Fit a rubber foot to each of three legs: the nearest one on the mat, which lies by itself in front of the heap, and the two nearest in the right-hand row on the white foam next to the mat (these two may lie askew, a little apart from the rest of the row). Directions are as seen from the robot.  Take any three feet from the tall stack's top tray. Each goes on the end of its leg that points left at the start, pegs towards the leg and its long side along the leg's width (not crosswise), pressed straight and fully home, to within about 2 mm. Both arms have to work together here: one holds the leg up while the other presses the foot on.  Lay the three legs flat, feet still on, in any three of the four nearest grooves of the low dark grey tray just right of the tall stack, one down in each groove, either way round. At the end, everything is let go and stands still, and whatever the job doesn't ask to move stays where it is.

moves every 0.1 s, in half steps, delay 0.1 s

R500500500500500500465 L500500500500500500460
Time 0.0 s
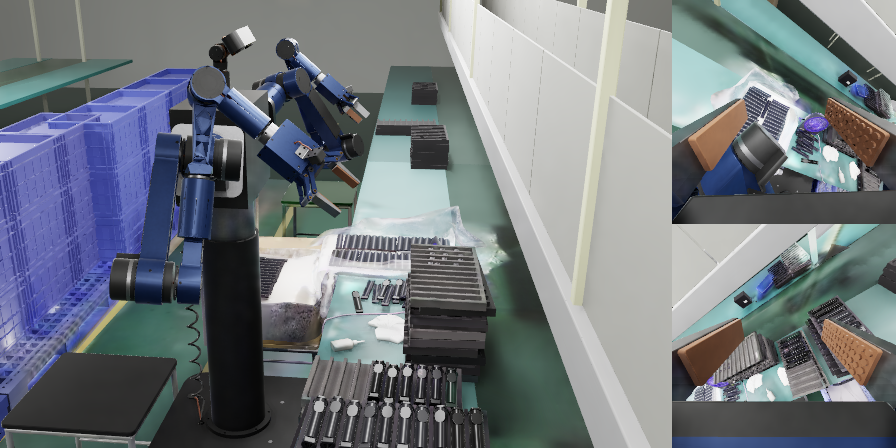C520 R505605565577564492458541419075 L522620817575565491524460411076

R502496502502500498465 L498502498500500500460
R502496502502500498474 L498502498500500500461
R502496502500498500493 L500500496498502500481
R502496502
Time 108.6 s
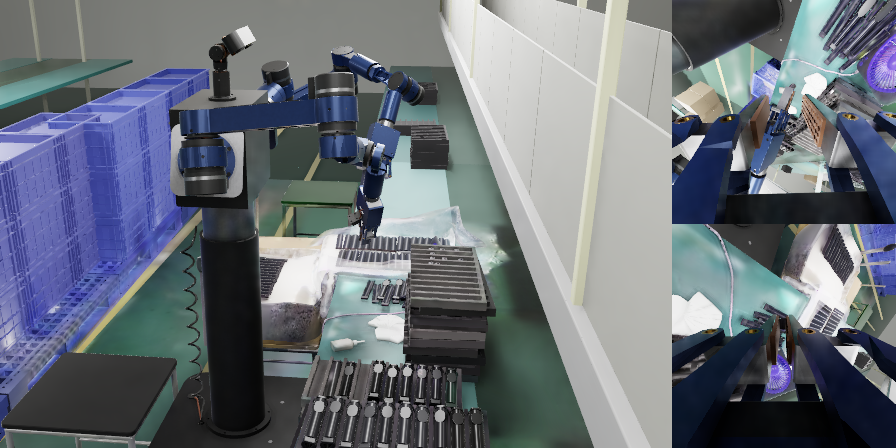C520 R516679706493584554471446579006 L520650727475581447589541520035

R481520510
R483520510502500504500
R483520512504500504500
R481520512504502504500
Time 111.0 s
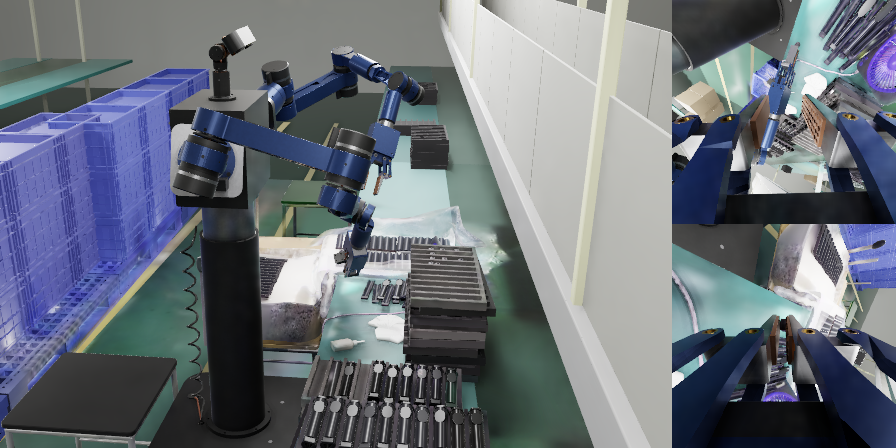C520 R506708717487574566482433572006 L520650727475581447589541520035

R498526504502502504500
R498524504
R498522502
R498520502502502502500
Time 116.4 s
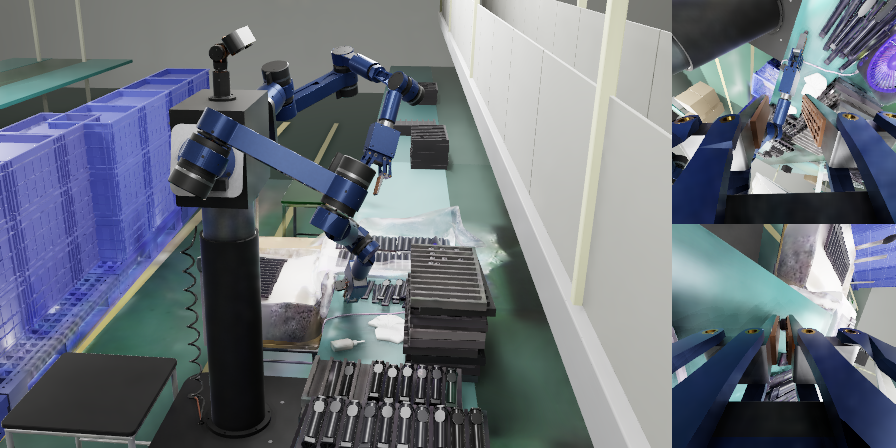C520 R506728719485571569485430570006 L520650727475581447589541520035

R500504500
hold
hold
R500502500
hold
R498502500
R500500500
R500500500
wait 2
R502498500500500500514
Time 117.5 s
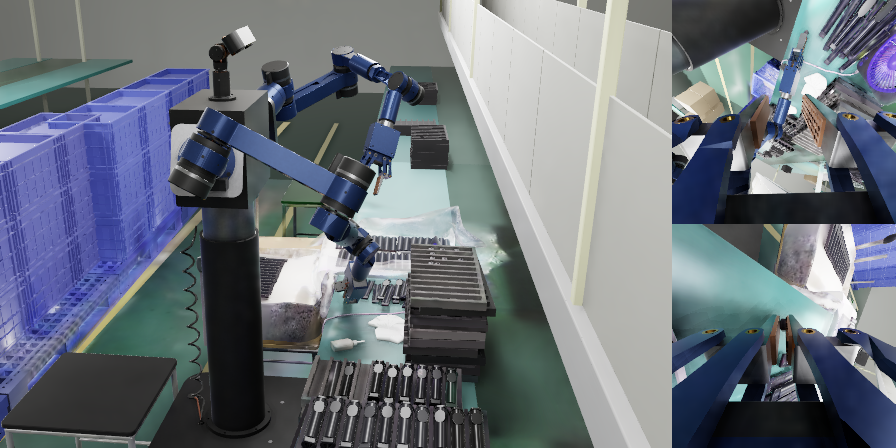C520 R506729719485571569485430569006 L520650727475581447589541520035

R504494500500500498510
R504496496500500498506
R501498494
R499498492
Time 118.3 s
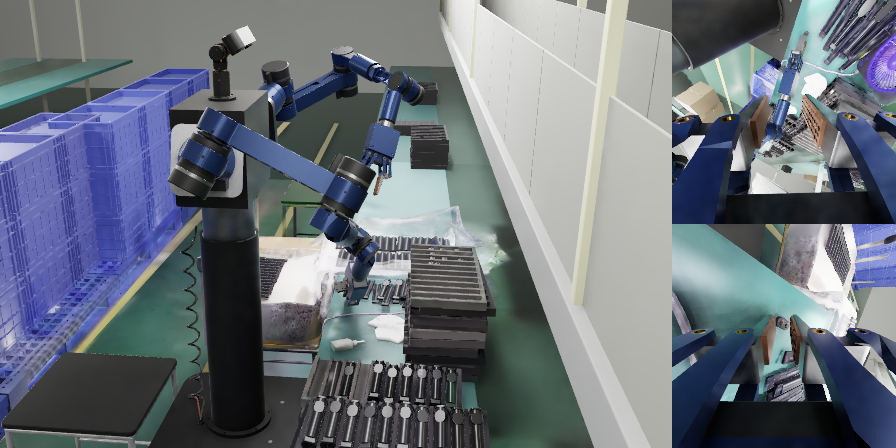C520 R506728717486571569484430570015 L520650727475581447589541520035

R501500494500500502500
R501500494
R502500496
R502500496
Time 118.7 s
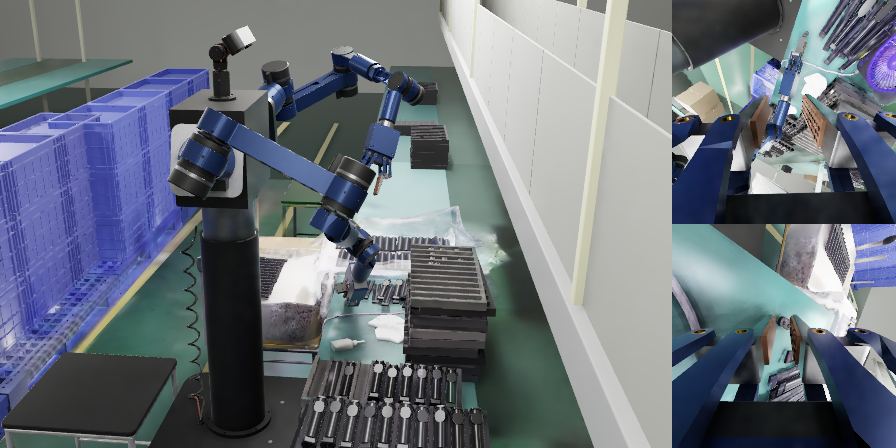C520 R506728716485571569485430569015 L520650727475581447589541520035

R502500496
R500500496
R500498496
R502498496
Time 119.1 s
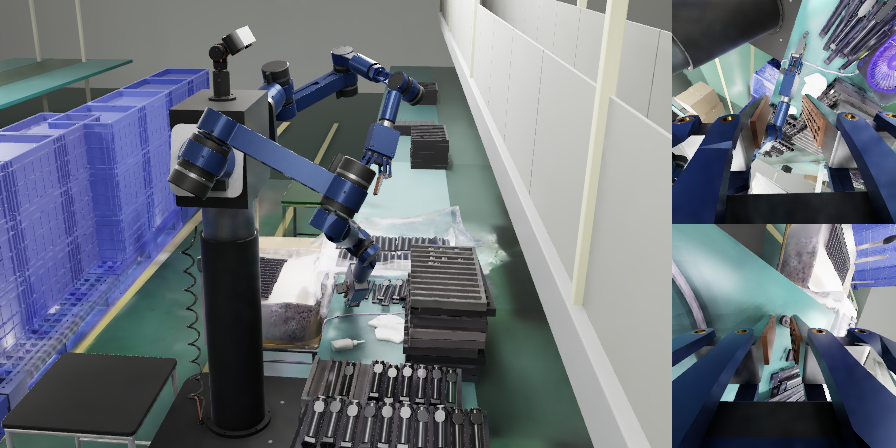C520 R506728715485571569485430569015 L520650727475581447589541520035

R502500496
R501500494
R501498494
R502498496
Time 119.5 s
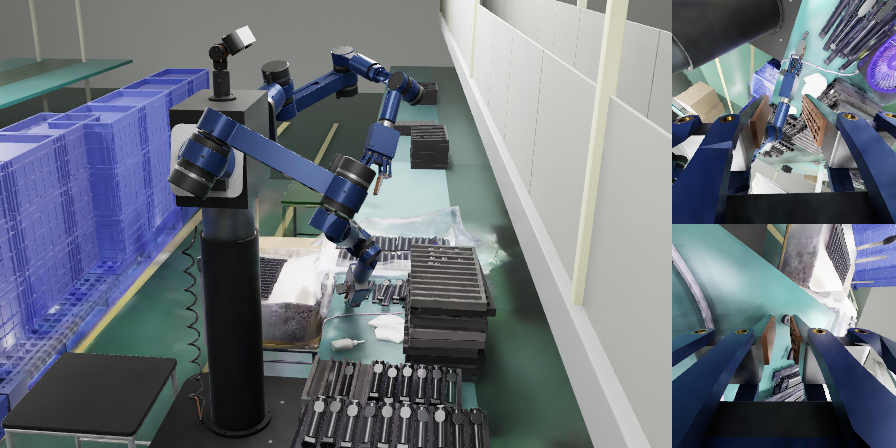C520 R507728714485571569485430569015 L520650727475581447589541520035

hold
hold
hold
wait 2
R503474492500500500525
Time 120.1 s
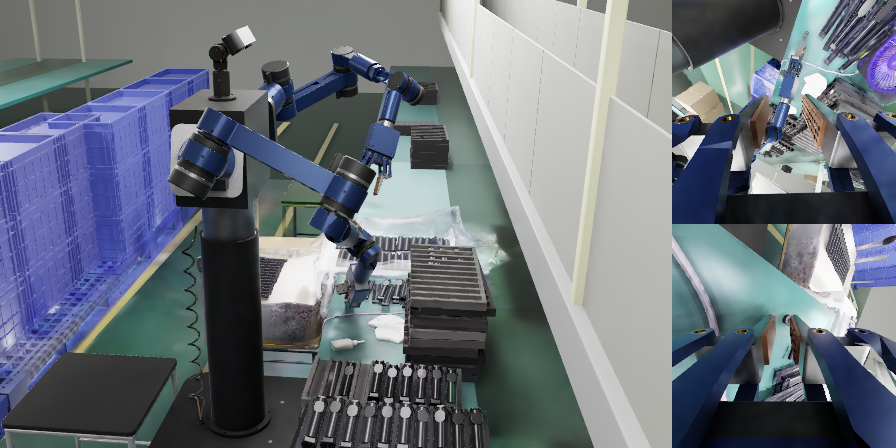C520 R507728714485571569485430569015 L520650727475581447589541520035

R506448483500500498525
R511432473500500498517
R510422465
R508454477
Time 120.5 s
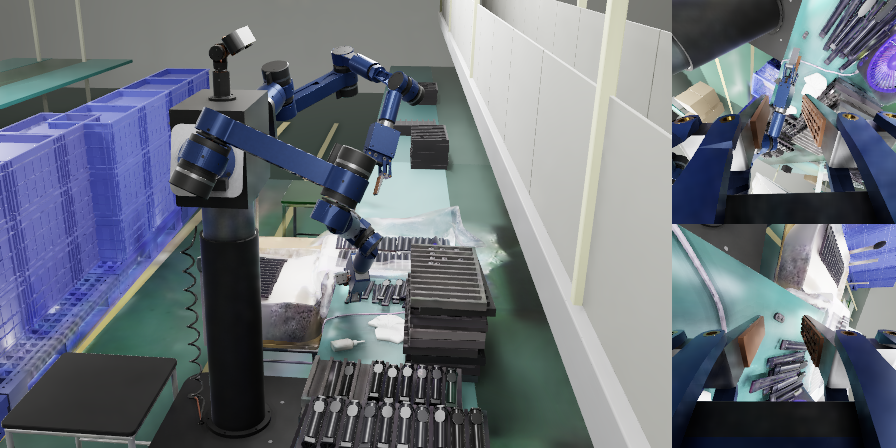C520 R507717709485571569485430569039 L520650727475581447589541520035

R507490493
hold
hold
L500508504
L506532519504500496500
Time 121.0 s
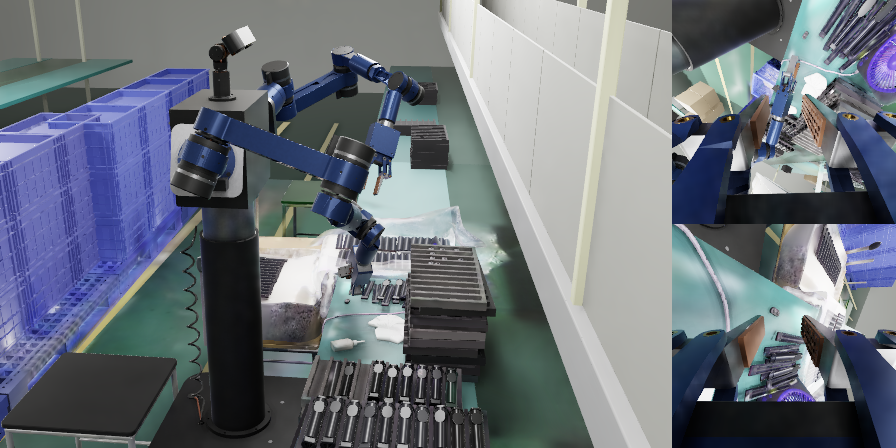C520 R508713708486571569484430569039 L520650727475581447589541520035

L511564543509500491500
L511590565515500488500
L511610583519502488500
L505624600521504486500
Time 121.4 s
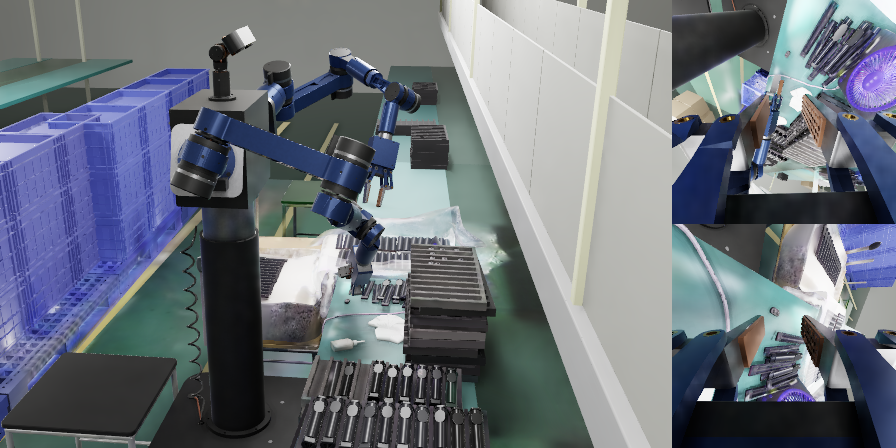C520 R508713708486571569484430569039 L523665738481587454592532523035

L494632617523506486500
L483630628525510485500
L472624636525514485500
L460612635525516485500
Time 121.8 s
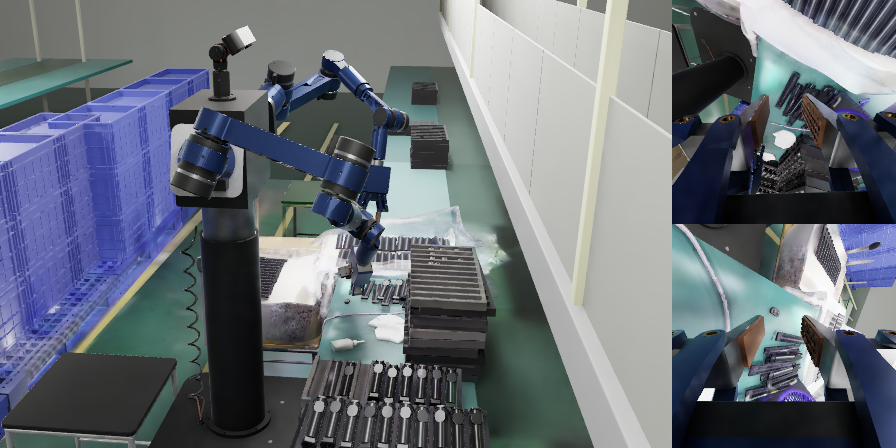C520 R508713708486571569484430569039 L522693763491595471597516520035

L450598634525518487500
L443582625521522492500
L440568613519522494500
L440554599517522494500
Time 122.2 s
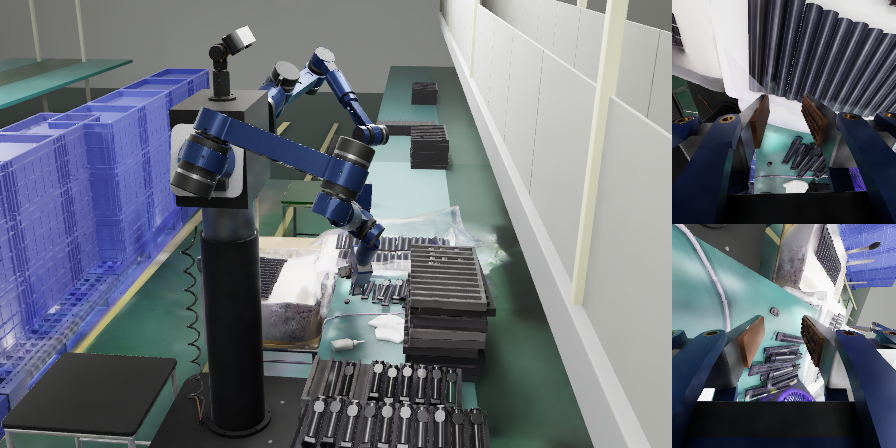C520 R508713708486571569484430569039 L513713791497599488600503506035

L447540584513522495500
L453528565512518497500
L465516546508512499500
L478508524504508500500
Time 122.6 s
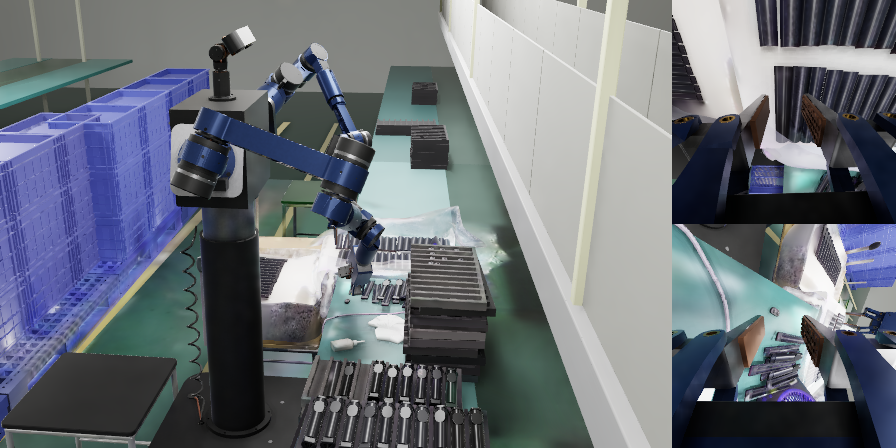C520 R508713708486571569484430569039 L503721807500600498600499491035

L491504511
hold
hold
hold
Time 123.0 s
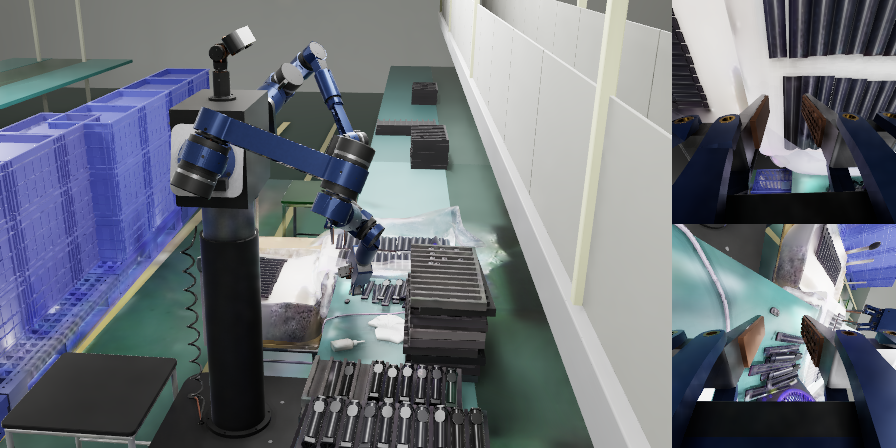C520 R508713708486571569484430569039 L501722809501600499599499488035

hold
L500514500
L500540500500498500500
L496546498
L494522497
L498504498
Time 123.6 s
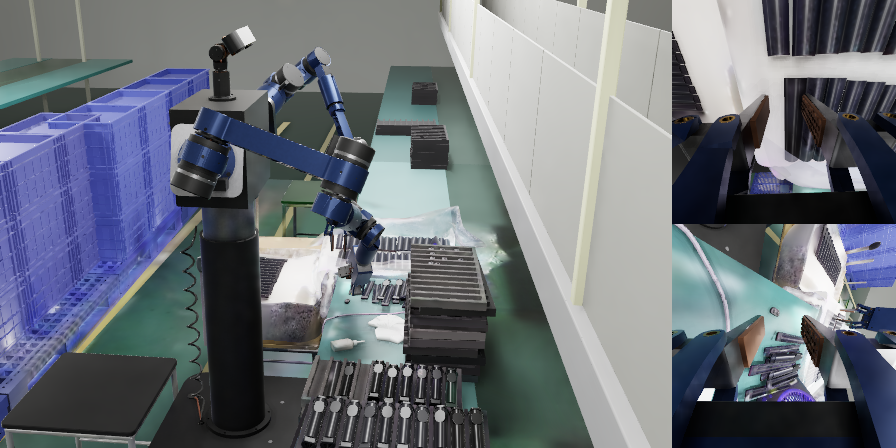C520 R508713708486571569484430569039 L500728809501600499599499489035

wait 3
L498500500
L498502500
hold
L502502500
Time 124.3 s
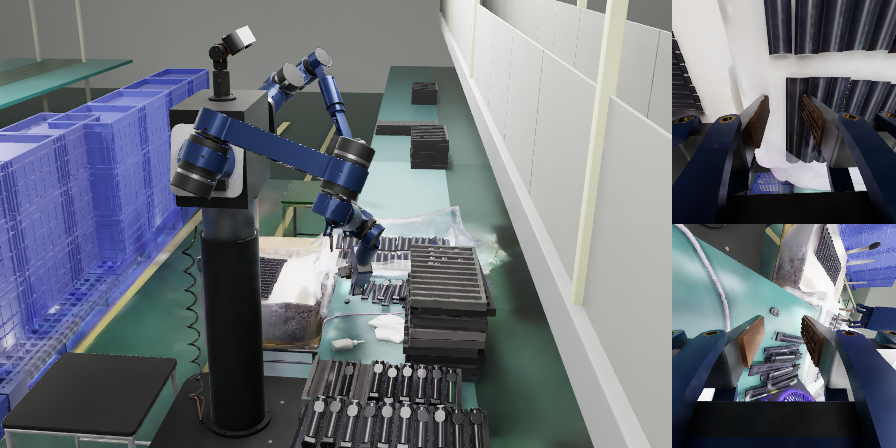C520 R508713708486571569484430569039 L500728809501600499599499489035

hold
L500502500
L500504500
hold
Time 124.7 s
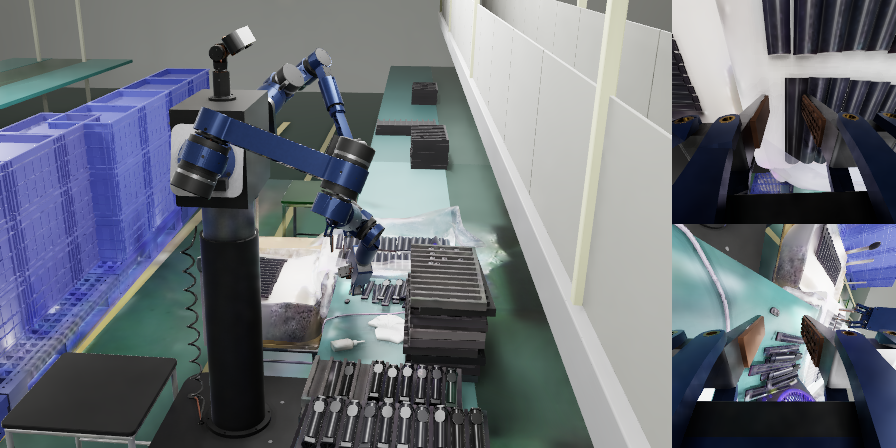C520 R508713708486571569484430569039 L500729809501600499599499489035

hold
L500502500
L498504500
hold
L500502500
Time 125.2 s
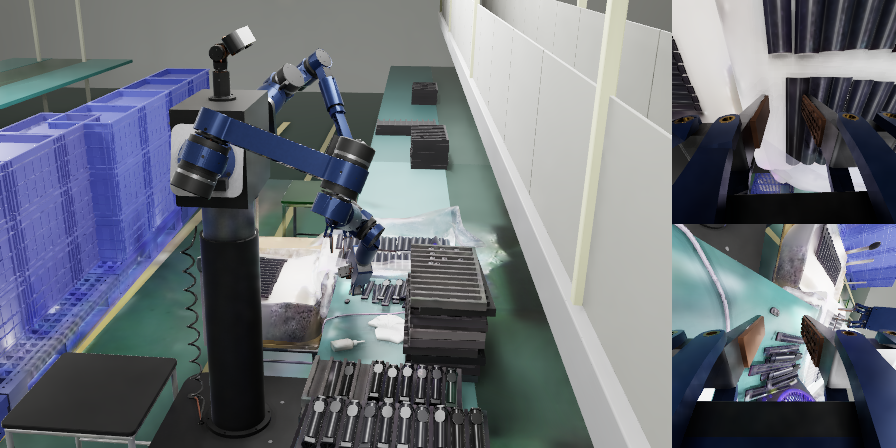C520 R508713708486571569484430569039 L500729809500600499599499489035

hold
L502502500
L500504500
hold
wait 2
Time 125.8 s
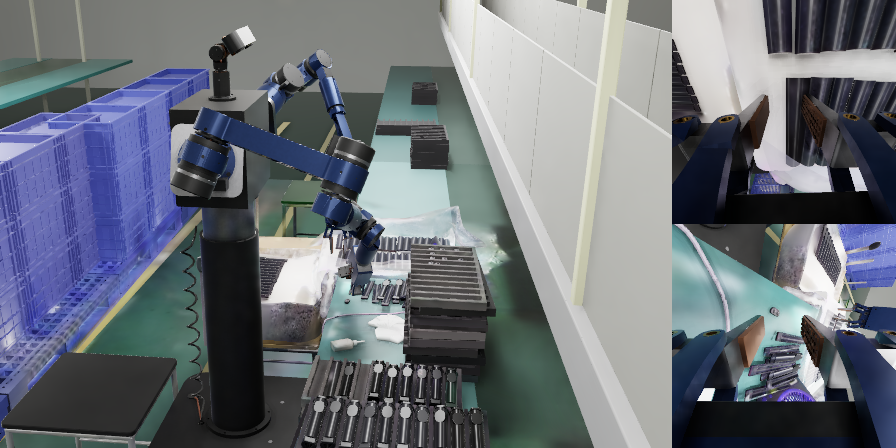C520 R508713708486571569484430569039 L500730809501600499599499489035

L500498500
L500496500
hold
L488500501
L464500504
L460500504
L480500504
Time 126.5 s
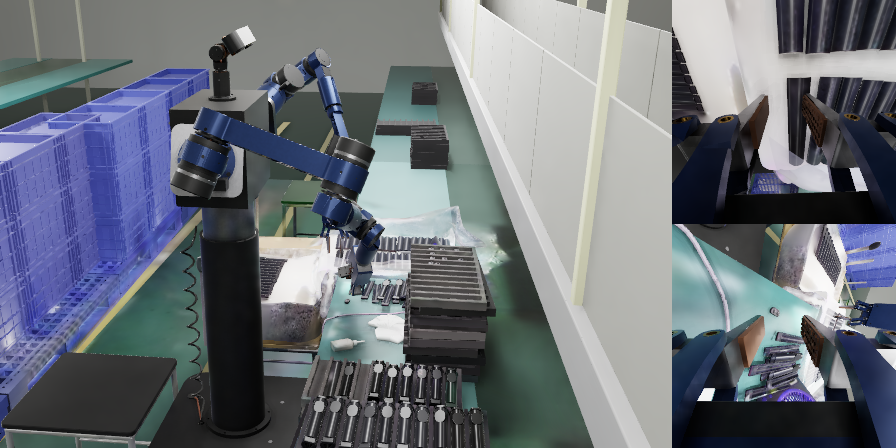C520 R508713708486571569484430569039 L496729809501600499599499489036

L496500500
hold
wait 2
L510500501500498500500
L528496499500494500500
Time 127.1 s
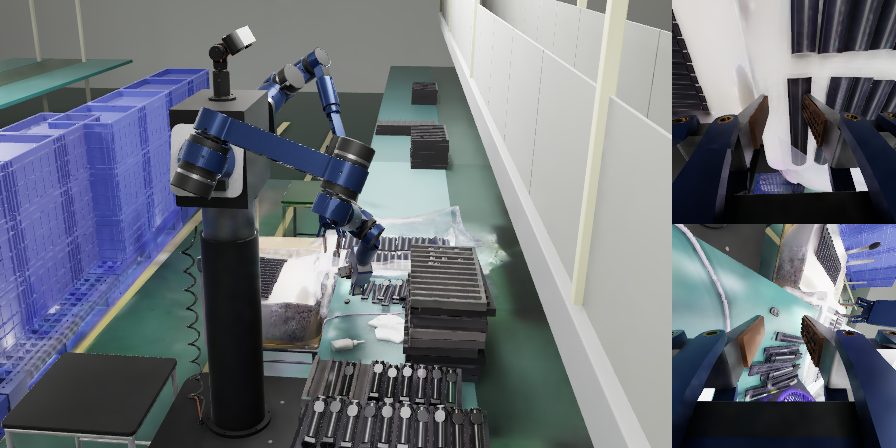C520 R508713708486571569484430569039 L494729809501600499599499489036

L532494497500494500500
L516496496
hold
hold
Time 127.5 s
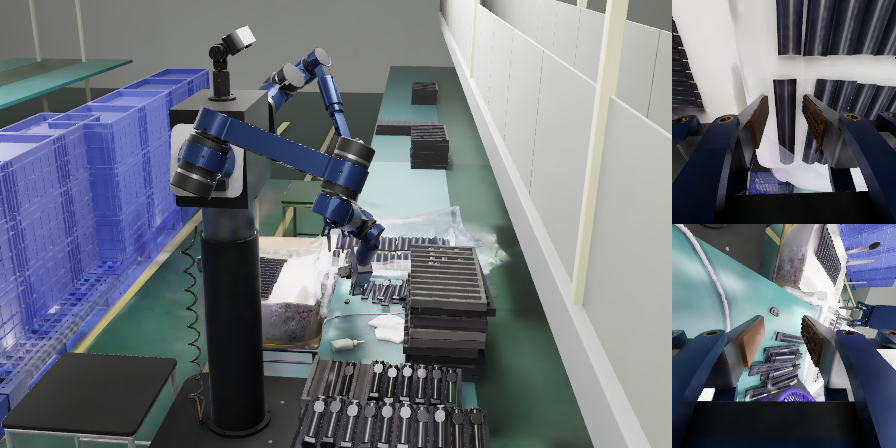C520 R508713708486571569484430569039 L498728809500600499600500493036

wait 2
L500502500
L498502500500498500500
L496504500500496500500
L498504500
L498502500500496500500
